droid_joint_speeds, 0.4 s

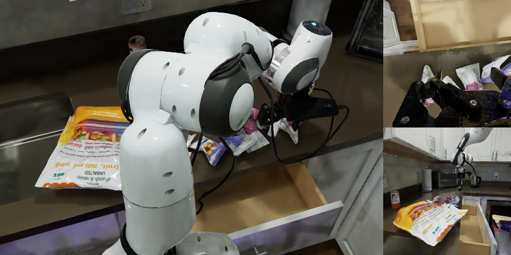R joints 1 17 -42 -120 20 126 -60, 436 -336 108, -3 11 -99, -13 99 11, 86. Camera -316 -5 1047, 64 -7 -76, -12 -99 0

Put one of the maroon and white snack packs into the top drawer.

[-0.08, 0.12, 0.17, 0.19, -0.03, 0.05, -0.56, 0.03]
